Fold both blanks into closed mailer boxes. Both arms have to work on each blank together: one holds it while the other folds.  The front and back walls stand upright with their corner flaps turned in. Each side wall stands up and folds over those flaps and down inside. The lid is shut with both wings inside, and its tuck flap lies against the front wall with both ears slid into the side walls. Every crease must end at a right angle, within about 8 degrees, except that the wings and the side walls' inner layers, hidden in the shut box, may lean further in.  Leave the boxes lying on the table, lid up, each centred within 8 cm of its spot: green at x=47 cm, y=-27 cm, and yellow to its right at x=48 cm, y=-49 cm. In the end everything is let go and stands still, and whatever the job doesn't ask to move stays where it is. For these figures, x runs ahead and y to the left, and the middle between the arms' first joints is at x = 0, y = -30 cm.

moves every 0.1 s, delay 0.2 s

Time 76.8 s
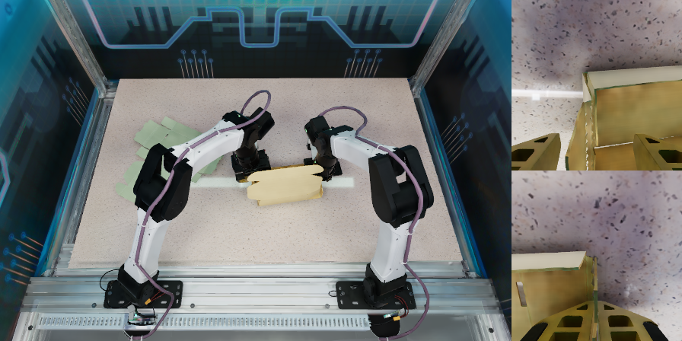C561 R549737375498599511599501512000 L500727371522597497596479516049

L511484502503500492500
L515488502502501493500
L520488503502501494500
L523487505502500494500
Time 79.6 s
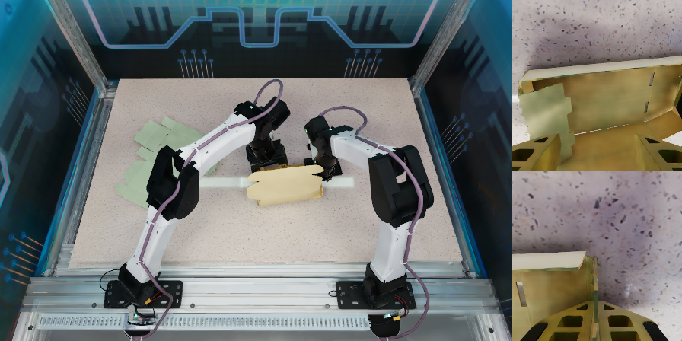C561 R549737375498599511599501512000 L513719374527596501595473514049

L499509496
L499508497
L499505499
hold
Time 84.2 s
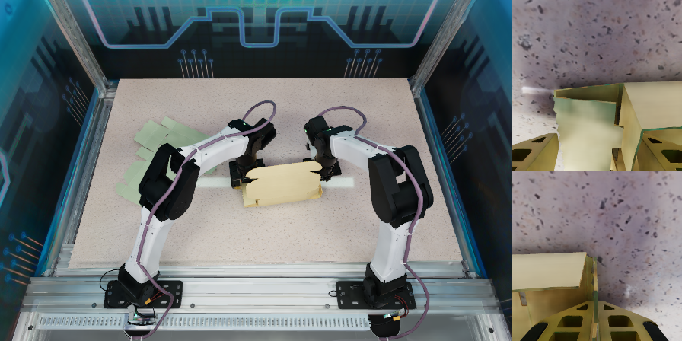C561 R548736375498599511599501512000 L495735369506600497599495515053

L504472502501500496500
L505477502502501495500
L496484492502501493500
L487486483502501491500
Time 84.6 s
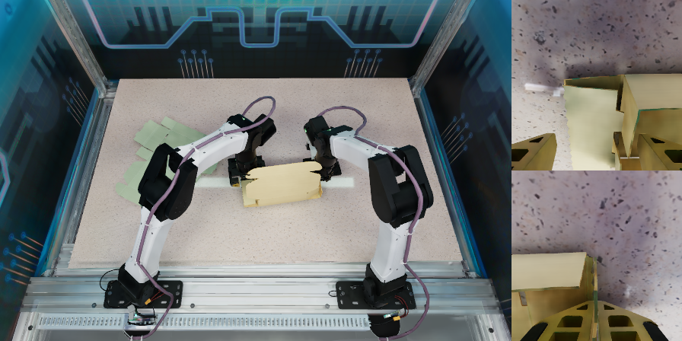C561 R548736375498599511599501512000 L495731369505600496599496516055

L487486484502500492500
L496482493503500492500
L508484501504501492500
L511487501504502492500
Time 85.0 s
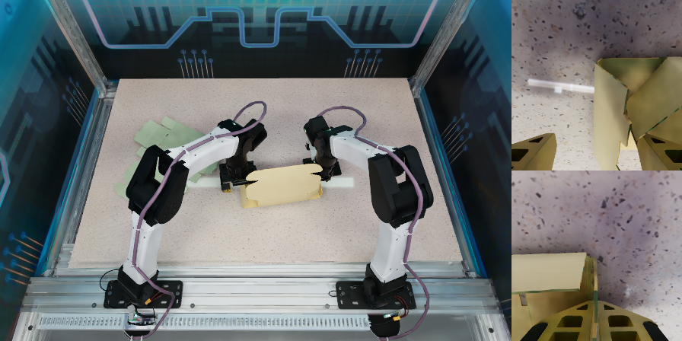C561 R548736375498599510599501513000 L489732364505600494599496517055

L510496501504501493500
L509505500503501493500
L514505500503501493500
L521501501502501494500
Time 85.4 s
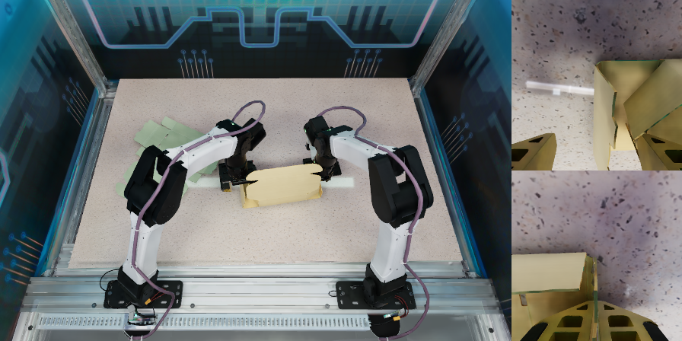C561 R548736375498599511599501513000 L489732365506600495599495516055

L521497502502501494500
L518496502502501494500
L516496502502501494500
L516496502502500494500
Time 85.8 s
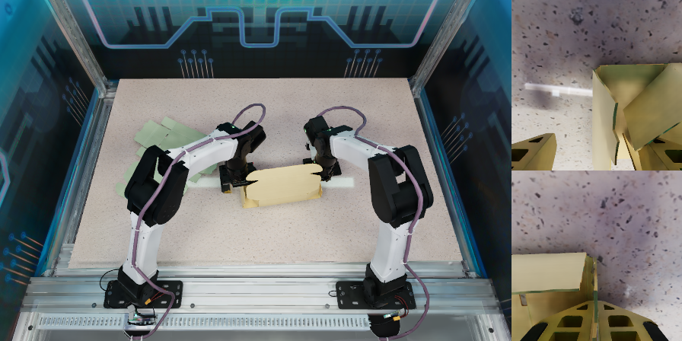C561 R548736375498599511599501513000 L489734365506600496599494516055

L515496502501500494500
L515496501501500495500
L513496501501500495500
L510497501501500496500
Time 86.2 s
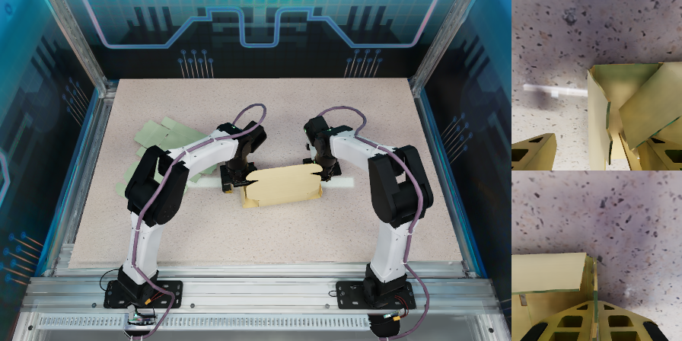C561 R548737375498599511599501512000 L490734365508600497599493515055

L506498502
L502498502
L501499501
hold
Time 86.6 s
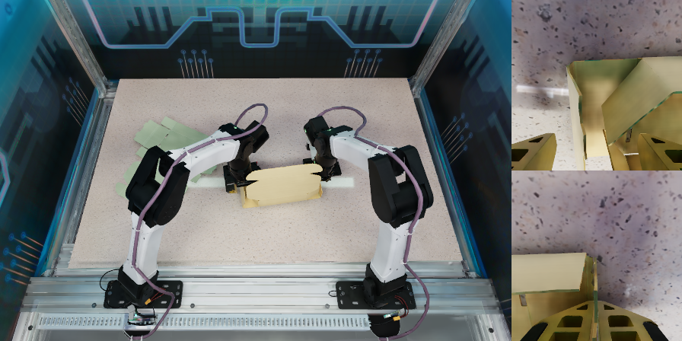C561 R548737375498599510599501512000 L493733365512599497598489515055

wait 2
L498490499
L498479498499500501500
L499480498
L498485497499500501500
L486494491
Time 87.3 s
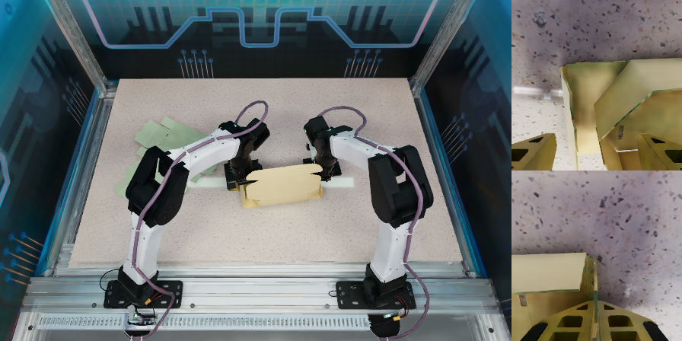C561 R548737375498599510599501512000 L495730367513599499598487515055

L478497489498500502500
L470497488498500502500
L467494488
L475490494
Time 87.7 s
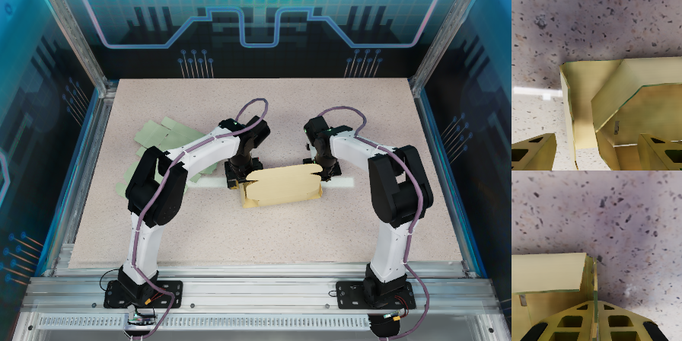C561 R548737375498599510599501512000 L492731365511599497598489516055

L485489497
L493491498502502499500
L494493498
L494501498
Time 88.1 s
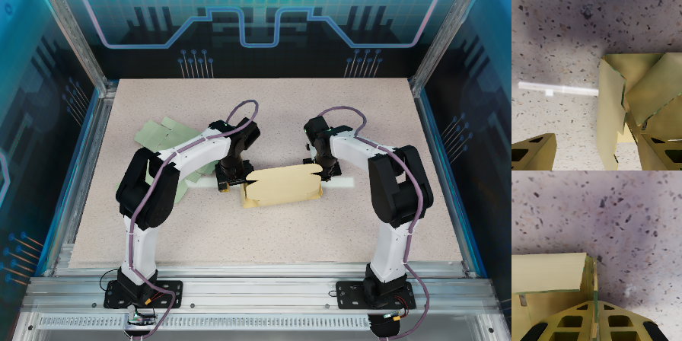C561 R548737375498599510599501512000 L488730364511599497598490517055

L493509498
L494509498
L496506500
L492501501
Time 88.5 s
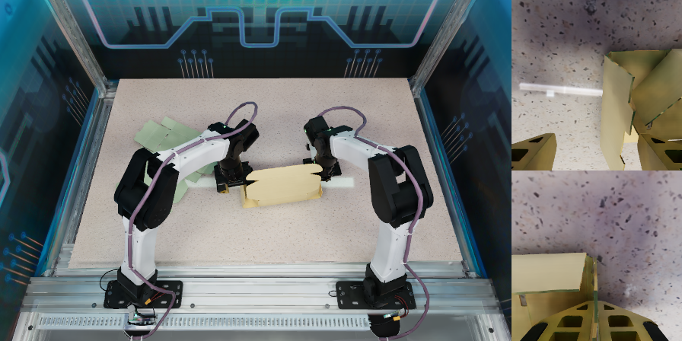C561 R548737375498599510599501512000 L486732363511599496598490516055

L486500500
L480500498
L478499498
L485498500
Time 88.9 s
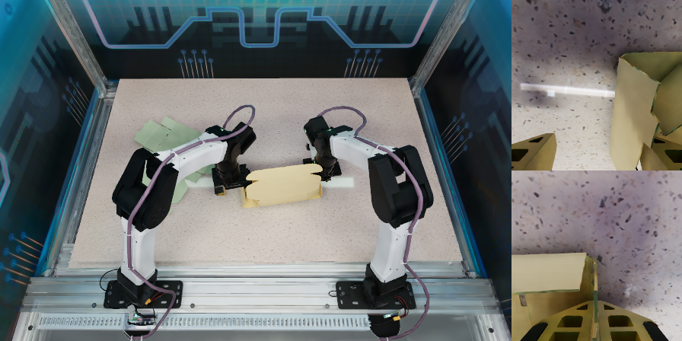C561 R548737375498599510599501512000 L483733362511599496598490516055

L492498501
L507502502
L517506503
L521506503
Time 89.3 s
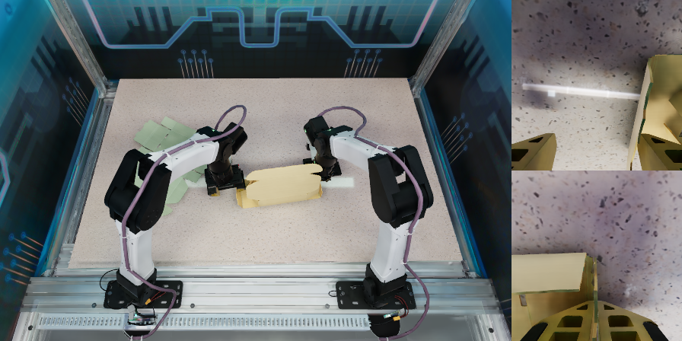C561 R548737375498599510599501512000 L480733363511599497598489516055

L524506504
L525507506
L523508506
L516508505498498502500
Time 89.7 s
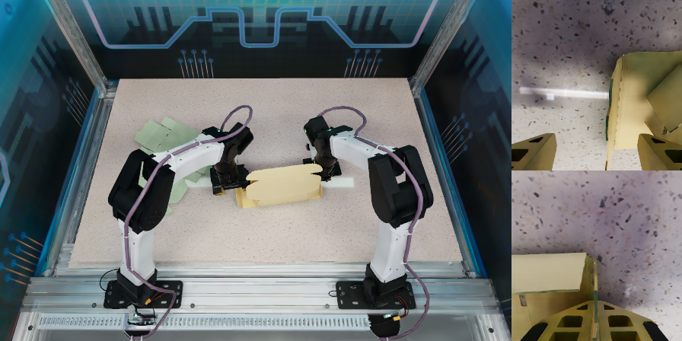C561 R548737375498599510599501512000 L486733363513599499598488514055

L509508502498498502500
L504509499497498502500
L502509498497498503500
L502509498497498503500
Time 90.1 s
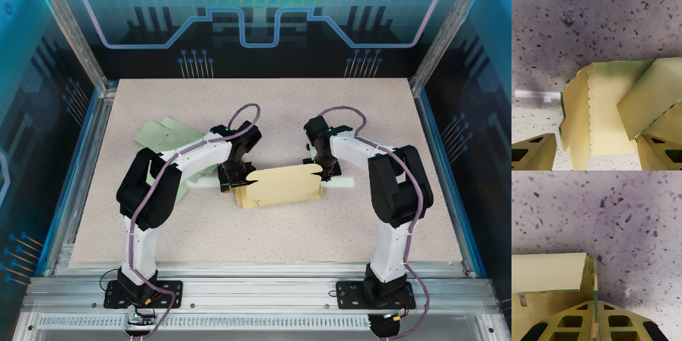C561 R548737375498599510599501512000 L490733365514599500598486514055

L502509498497499503500
L500507497497499502500
L499504497
L499502497
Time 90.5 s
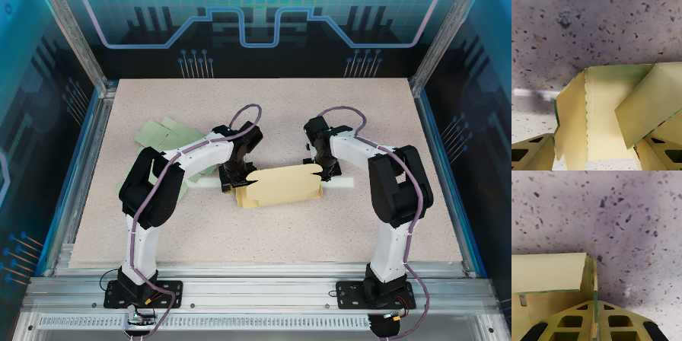C561 R548737375498599510599501513000 L490735365513599499598487516055

L499501497
L499501497
L499501497
L499501498
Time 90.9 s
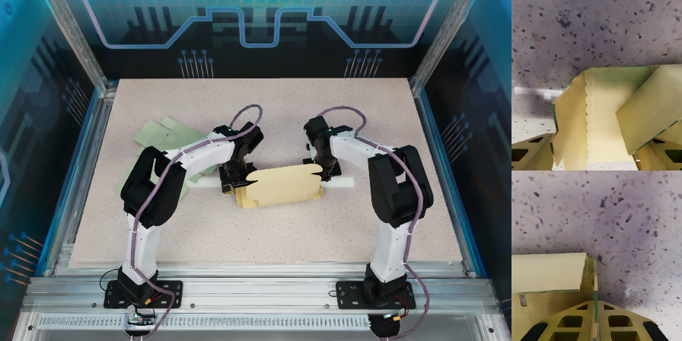C561 R548737375498599510599501513000 L490735365512599498598488516055

L499501498
L499501498
L499501498
L499501498
L499501498
L499501498
L499501498
L498493497
L498484498499500501500
L500476502
L503468506503500498500
L503475507503500497500
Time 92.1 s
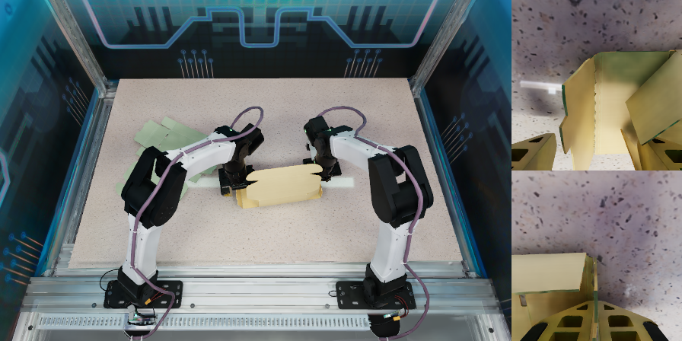C561 R548737375498599510599501513000 L489733362509599494598492516055

L502482505503500497500
L510484510501500493490
L519484516499500489490
L526484523498501487495
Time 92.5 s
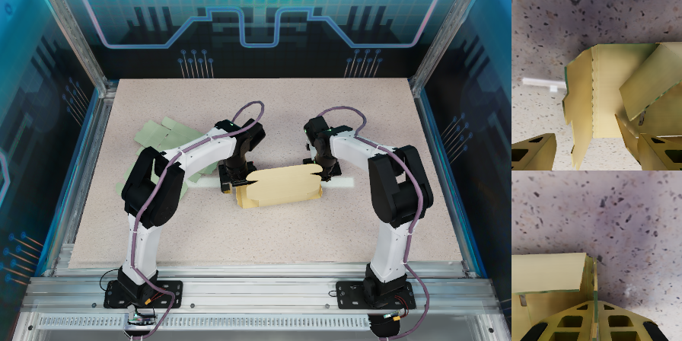C561 R548737375498599510599501513000 L490730362509599493598492516053

L525490524497501487500
L515494517498501491500
L505495513500500494500
L500500510501500495500
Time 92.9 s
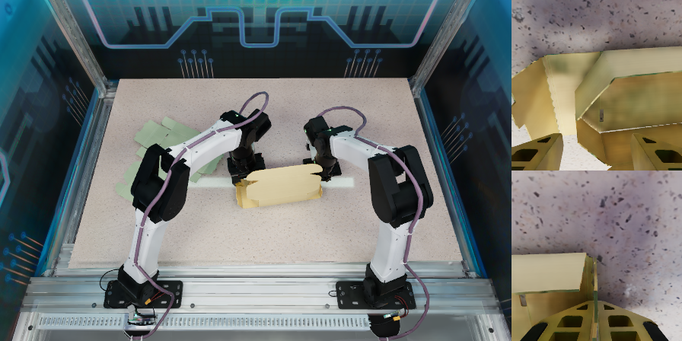C561 R548737375498599510599501513000 L499727367519598490597482515046

L501506512503499496500
L500512512503499496500
L500518512503499497500
L504516512502499497500
